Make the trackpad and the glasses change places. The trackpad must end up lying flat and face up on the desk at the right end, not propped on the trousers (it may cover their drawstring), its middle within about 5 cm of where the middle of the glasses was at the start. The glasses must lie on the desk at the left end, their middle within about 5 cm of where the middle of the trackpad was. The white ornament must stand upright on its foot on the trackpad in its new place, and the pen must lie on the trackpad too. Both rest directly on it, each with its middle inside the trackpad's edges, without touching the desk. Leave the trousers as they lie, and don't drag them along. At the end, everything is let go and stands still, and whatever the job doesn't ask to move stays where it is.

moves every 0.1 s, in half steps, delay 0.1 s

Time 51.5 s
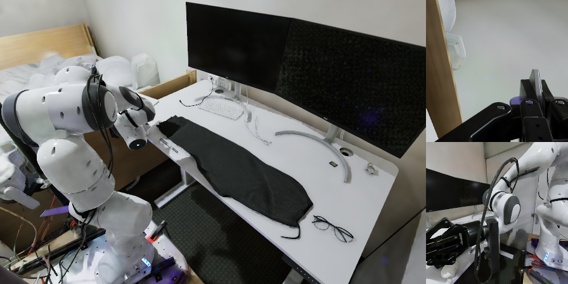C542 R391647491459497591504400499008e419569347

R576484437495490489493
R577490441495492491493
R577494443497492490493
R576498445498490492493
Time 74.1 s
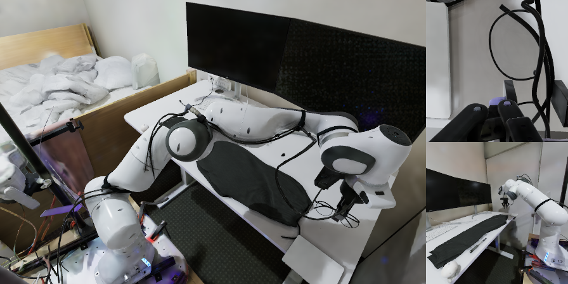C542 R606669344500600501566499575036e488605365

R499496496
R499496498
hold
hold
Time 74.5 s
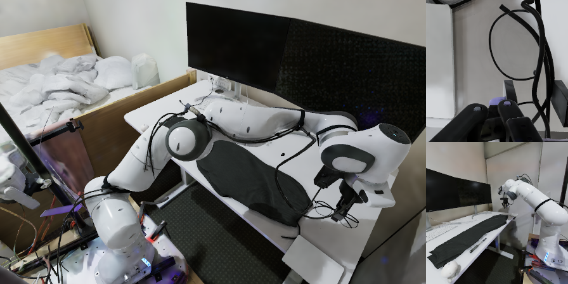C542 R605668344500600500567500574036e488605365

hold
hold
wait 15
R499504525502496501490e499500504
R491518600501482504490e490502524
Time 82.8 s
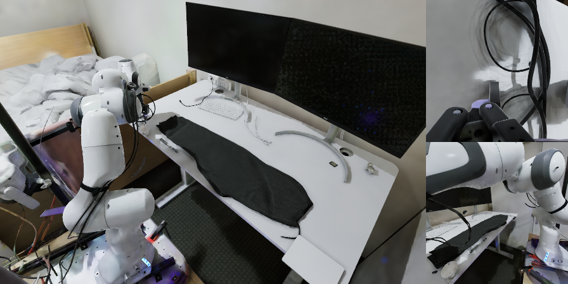C542 R392695520500600500406500534059e413604404

hold
R499470496
R499442496
R500416494
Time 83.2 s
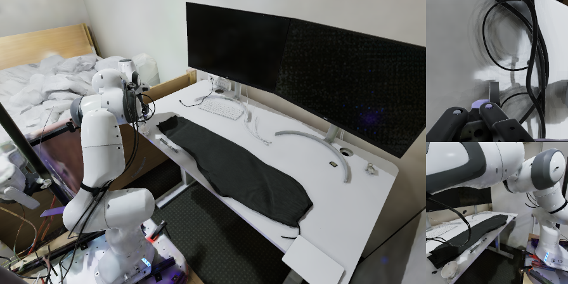C542 R392692521500600501406500535059e413603404

R502400485
R506394476496500499506
R505394467496500499506
R506398463496498499510
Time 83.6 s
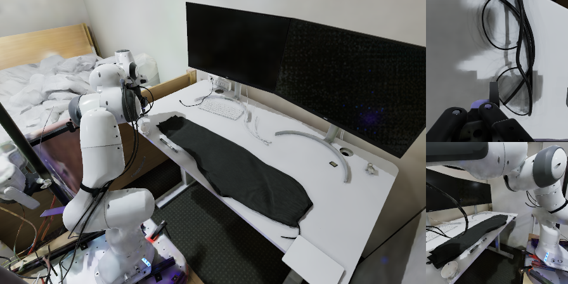C542 R392679521500600502406500535065e413601402

R505400459496498499505
R505430465
R505458472
R504484478
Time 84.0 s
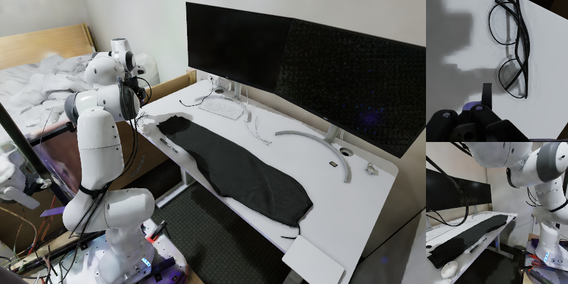C542 R392667518500600502406499535070e414597399

R503496481
R503498482
R502498485
R503496489
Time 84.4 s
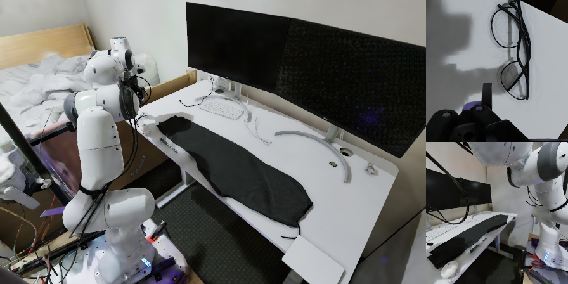C542 R392667517500600500406500535070e414596399

R502496491
R502496493
R503498495
R501498496
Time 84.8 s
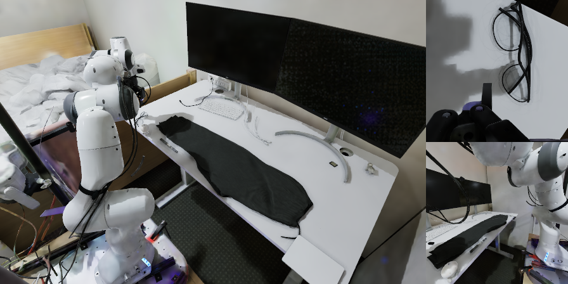C542 R392667516500600500406500535070e414596398

hold
hold
hold
hold
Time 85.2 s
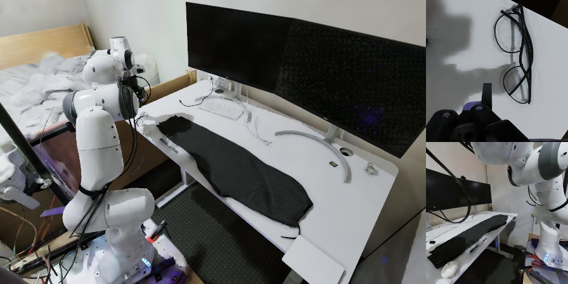C542 R393666516501600500406501534070e414595398

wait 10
R503500503e502498499
R512498499501496502500e505494495
R524496491501490502500e511484487
R539492483501482502500e517474479
R552488469501476502500e524460466
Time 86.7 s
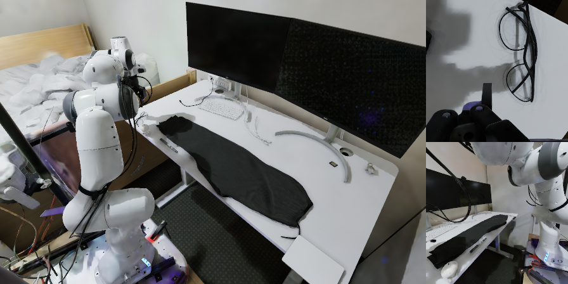C542 R395666516501600500405501530070e415594397

R567484456499470502500e531450454
R577482443499464502500e536442442
R587484432499460502500e539436431
R590486421499454502500e537432419
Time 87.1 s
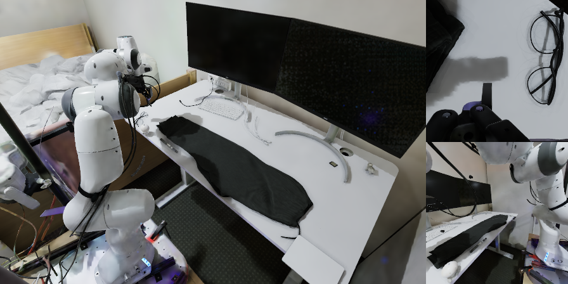C542 R406664511501600500401501513070e418589391

R591488408501452502500e537430409
R588492398501448504500e534430399
R587496388501446504500e532432391
R584500379501446502500e526436387
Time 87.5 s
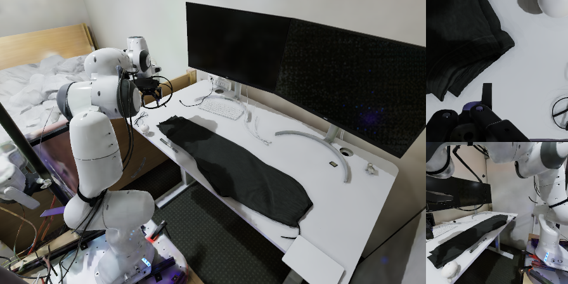C542 R423663498501600499401501484070e424579379

R579504374501446502500e523442383
R572508372502446501500e516448381
R564512372502446501500e510456381
R558514374502448501500e505462384
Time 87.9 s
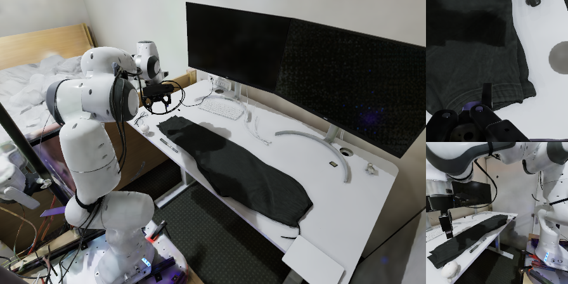C542 R434664483500600499408500461070e427573367

R549516380502450501500e500468390
R543516388504454501500e496476395
R536518399504460501500e494480404
R531516410504466501500e493486415
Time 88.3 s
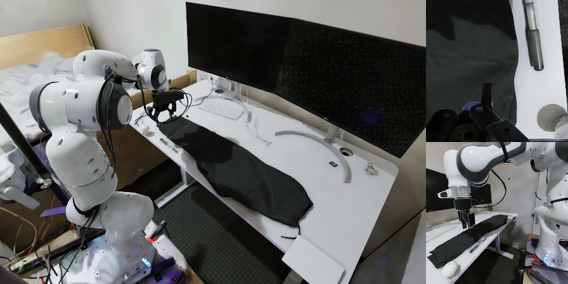C542 R442667467500600498420499439070e427569354

R525514426504472501500e490490428
R519508443504478501500e490494443
R513504463504484501500e493496458
R505498482504490499500e492498473
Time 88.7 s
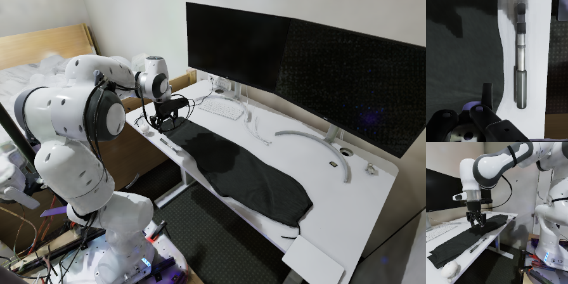C542 R446670457500600498429499430070e427568345

R500496494504496499500
R501494502
R501494504
R502494506
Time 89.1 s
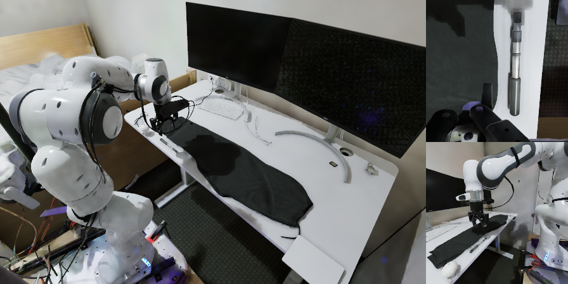C542 R446670455500600499430499428070e426568343

R502494506
R501494504
R501496502
hold
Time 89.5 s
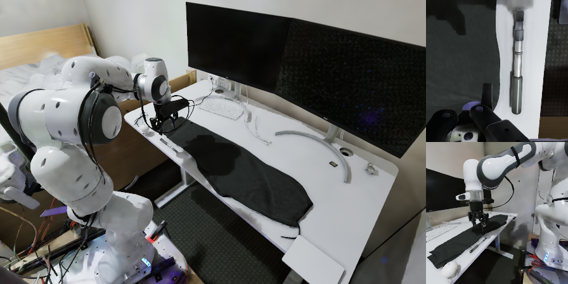C542 R446669456500600500430500428070e426568343

hold
hold
hold
R492524502501500502481
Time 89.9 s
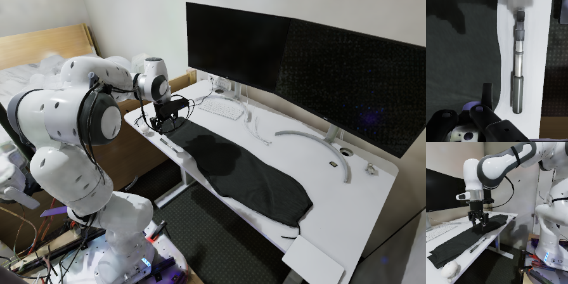C542 R446669456501600500430500428070e426568343

R488548503501500502481
R483568505501498502467
R481580507499498502477
R482586511499500502478
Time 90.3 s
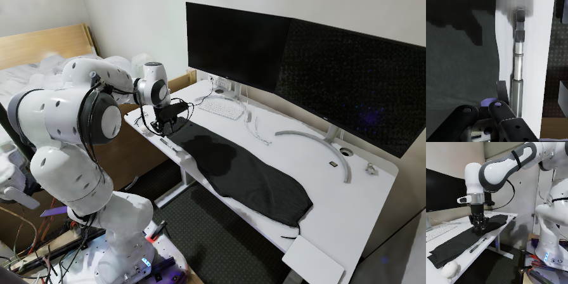C542 R445676455501600501431501428037e426568344

R485588513499500502489
R489584511499502502493
R491580511
R493566510
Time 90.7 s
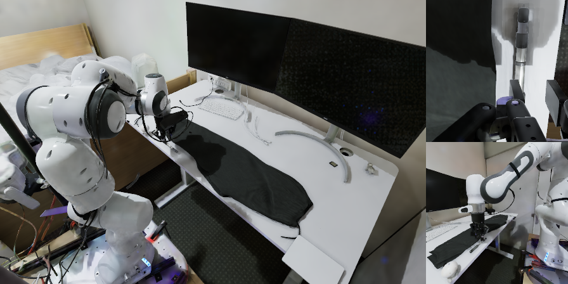C542 R444687456501600501432501427026e426569349

R493556510
R493536510
R494522508
R494512508
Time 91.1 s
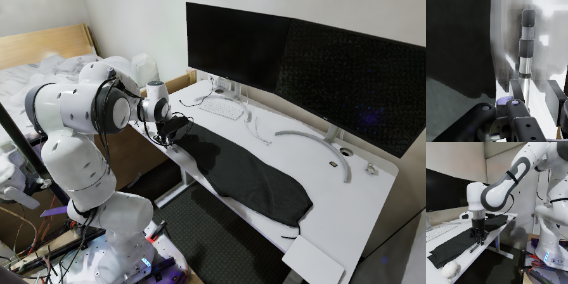C542 R444693456501600501432501427026e427569353

R494508508
R494508508499502502474
R494508508499502502474
R494508508499502502477
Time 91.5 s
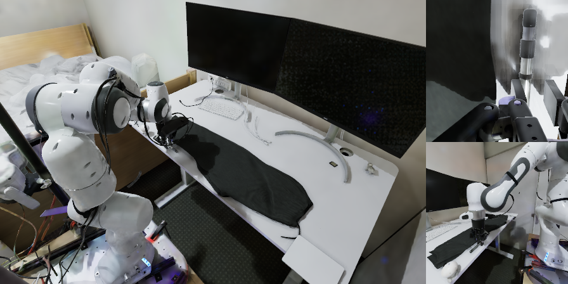C542 R444694456500600501432501427011e427569353

R494506508498502501488
R494504508498502501491
R495504505498502501491
R497504503498502501491
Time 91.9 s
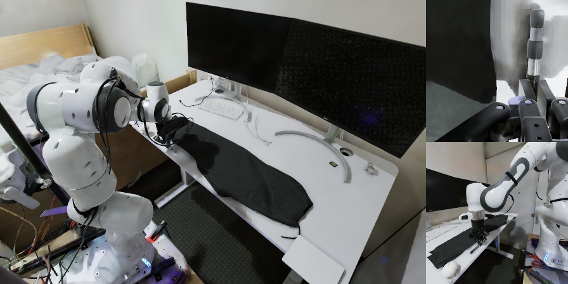C542 R443694457500600501431501427009e427569354

R500504500
R501504498
R501504498
R501504498
R501482496
R501458496
R503436495
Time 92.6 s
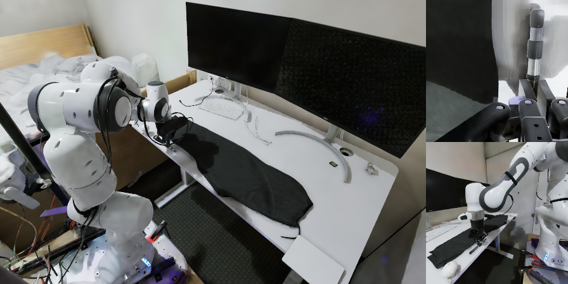C542 R443693457500600500431500428009e427569354

R505416495
R510404491
R512400484
R515400481
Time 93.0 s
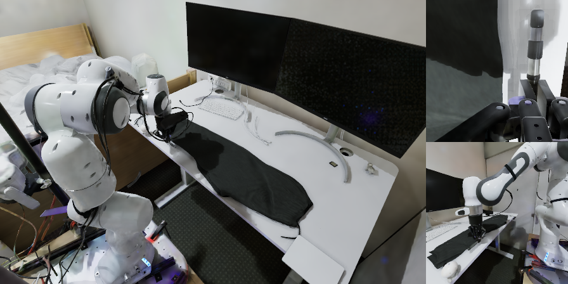C542 R444684459500600500430500428009e427569351

R517402479
R513426480
R509448481
R505470482
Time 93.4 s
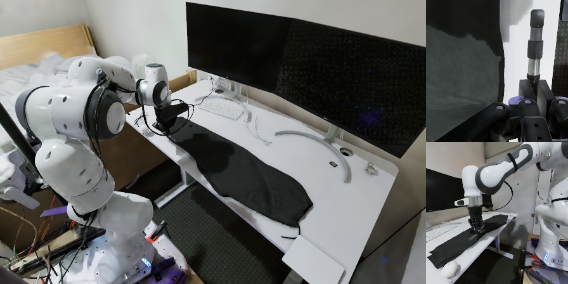C542 R445674458500600500430500429009e426568347

R506480484
R506482484
R506482484
R504482486
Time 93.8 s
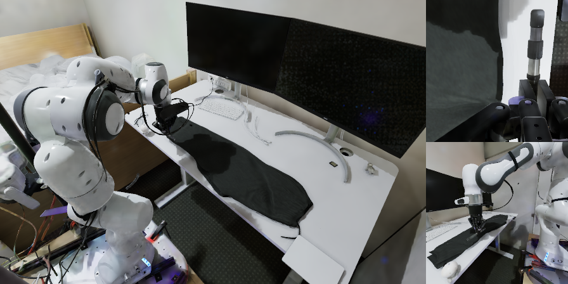C542 R445674457500600500430500429009e426568345

R504484491
R502490493
R503498495
R503504497
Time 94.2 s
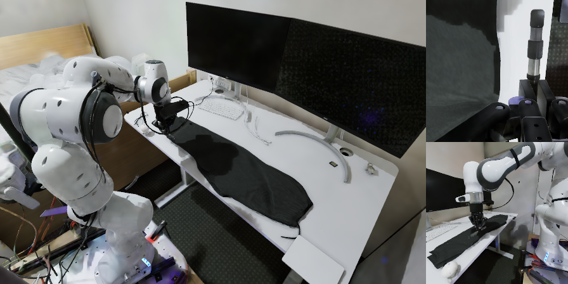C542 R445671456500600500431500428009e426568344

R503506497
R501506498
R500504500
hold
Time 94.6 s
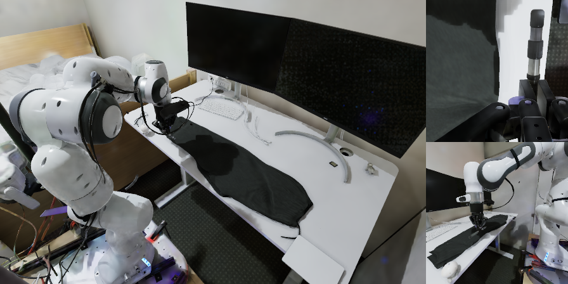C542 R446672456500600500431500428009e426568344

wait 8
R509500504e501500502
R532500503500506500491e502500508
R568498506500516500491e506502515
R610496507500526500491e511502526
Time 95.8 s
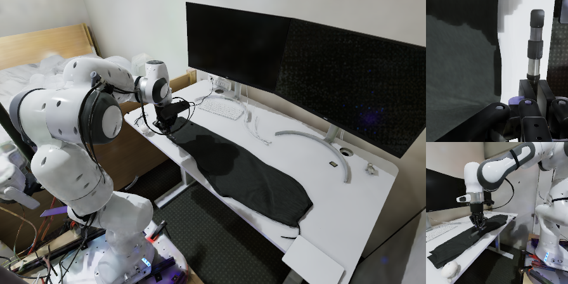C542 R451671455500600500428500431009e426568344

R653492505500534500491e521504538
R691492498501542502491e531506550
R724494485499550502491e543510557
R754496464499556504491e557512561
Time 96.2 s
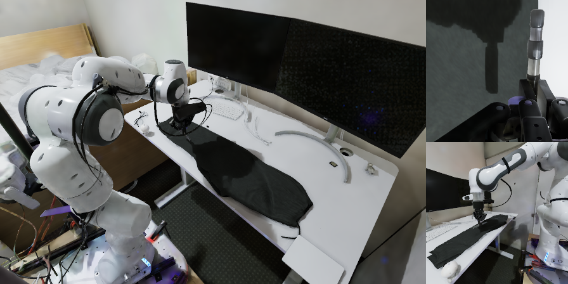C542 R480669452501600502414502449009e430569347

R775496435499562504491e571516559
R696500451497544505491e555514549
R700500427497546505491e562518545
R714498396498554507491e572520536
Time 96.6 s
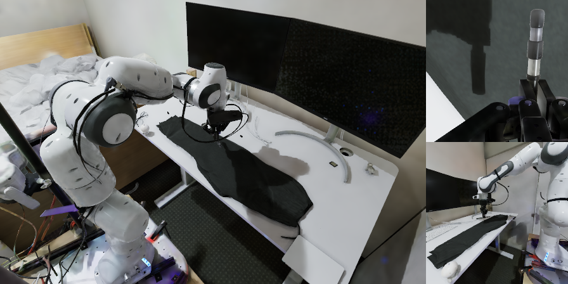C542 R512669442502600503404503471009e437570351

R751496344498566507491e591524527
R693498373498550507491e576522520
R697502343500554506491e587526507
R696502312500558508491e596530494
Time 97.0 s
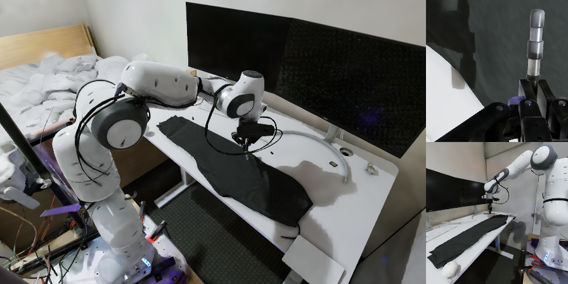C542 R545668418503600503400503499009e446572352

R645502358500546508491e577524495
R649504321502550508491e582528483
R644506294504554507491e586532472
R647506245504560505491e589536454
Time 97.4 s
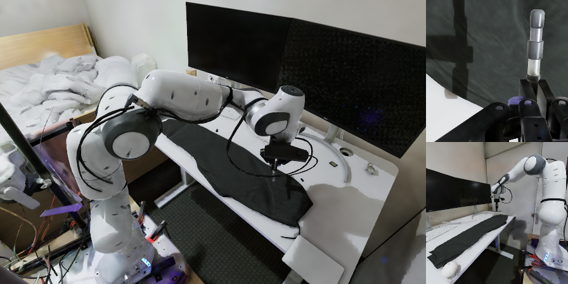C542 R569668387504600503403503525009e455575348

R606506306504546505491e571530465
R589508298504546507491e569532458
R571508301504544507491e566534453
R563506281504546505491e563534443
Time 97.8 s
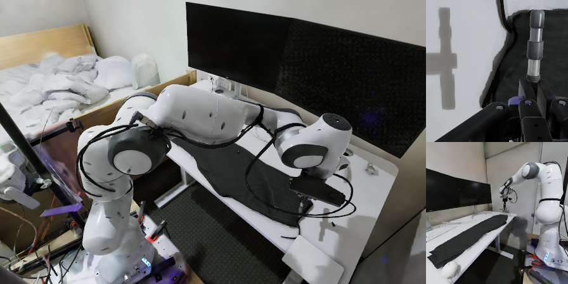C542 R584668351505600503413503549009e463578341

R551508276504546505491e557534438
R534508303505542505491e550532442
R523508354505532505491e541530453
R516506417504520505491e533524470
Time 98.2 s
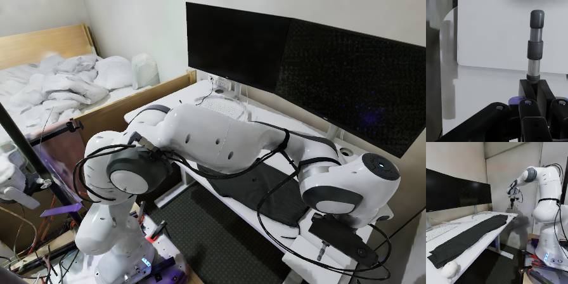C542 R589669315506600503426503567009e468580333

R512506470504512505491e525518485
R511504503504506505491
R509504516504504505491
R506502515504502505491
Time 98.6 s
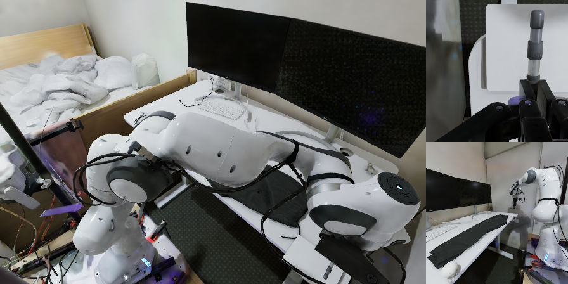C542 R590669310506600503428503570009e470582330

R505504509504504505491
R504504507502504506491
R505504505
R505504503
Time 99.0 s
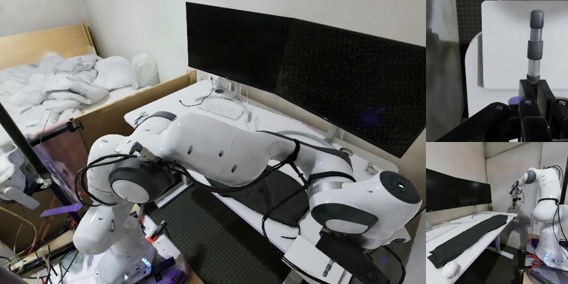C542 R590669311504600503429501571009e471582330

R505502503
hold
hold
hold
